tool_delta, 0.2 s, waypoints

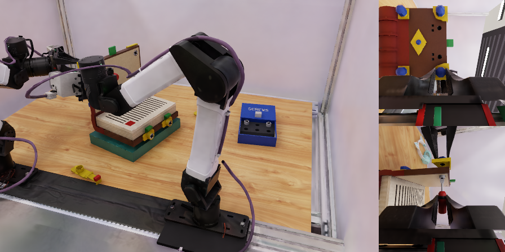R -243 365 881, -37 9 93, 7 -99 13, 21. L -330 367 960, 96 -1 28, -1 -100 -1, 27. Camera 623, 0 52 86, 100 0 0

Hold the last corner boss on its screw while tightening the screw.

R500499500500500500479 L500500500500500500473
